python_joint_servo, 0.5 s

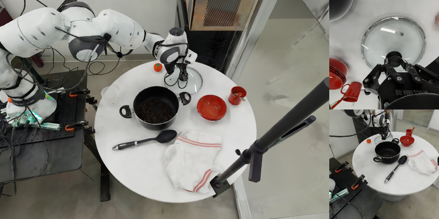R joints 1 69 15 -69 -25 147 19, 768 160 49, 20 3 -98, -9 100 2, 46. Camera 500 -614 939, 10 52 -85, 98 -18 0
arm.servo_j([0.011, 1.207, 0.264, -1.196, -0.435, 2.564, 0.332])
arm.gripper.move(0.046)

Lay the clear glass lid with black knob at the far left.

arm.servo_j([0.008, 1.246, 0.264, -1.129, -0.441, 2.537, 0.277])
arm.gripper.move(0.075)
